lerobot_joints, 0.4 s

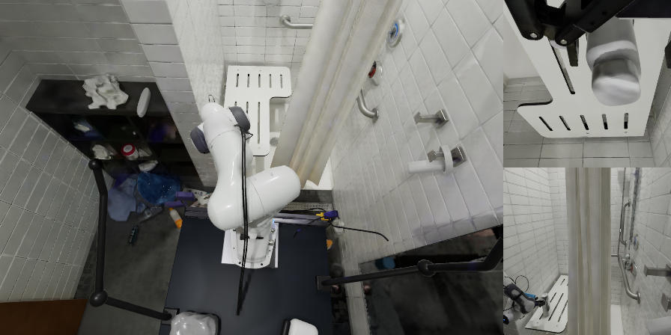R joints 29 94 -13 -68 -139 130 -4, 717 149 206, 94 -13 -30, 13 99 -2, 82. Camera -223 -5 1390, 46 3 -89, 6 -100 0
{"j1.pos": 29.4, "j2.pos": 93.6, "j3.pos": -12.6, "j4.pos": -68.0, "j5.pos": -138.8, "j6.pos": 130.4, "j7.pos": -4.2, "grip.pos": 94}

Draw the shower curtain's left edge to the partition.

{"j1.pos": 36.2, "j2.pos": 71.7, "j3.pos": -9.7, "j4.pos": -102.7, "j5.pos": -132.1, "j6.pos": 121.5, "j7.pos": 6.1, "grip.pos": 94}
